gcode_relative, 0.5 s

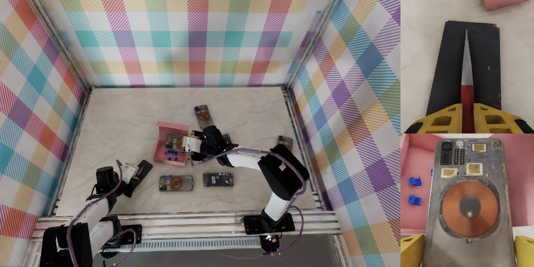R 344 -6 90, 49 64 -60, 86 -22 46, 72. L 229 253 17, 58 -35 -73, -52 -86 0, 9. Camera -123 7 965, 51 -6 -86, -8 -100 2

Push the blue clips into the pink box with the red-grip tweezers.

T1 G91 G1 X0.0 Y0.0 Z0.0 A0.0 B0.0 C0.0 S54.5
T2 G91 G1 X-0.4 Y-1.0 Z-0.1 A0.0 B0.0 C0.0 S0.0
